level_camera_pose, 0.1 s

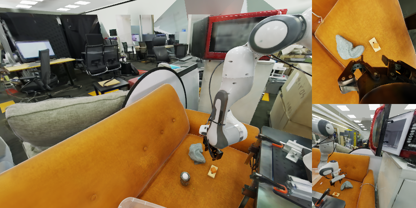R 316 685 534, -1 100 1, 30 1 -95, 70. Camera 884, -2 49 87, 100 4 0
R579671384499600501530501405070

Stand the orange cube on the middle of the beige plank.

R581670382501600499528499404070
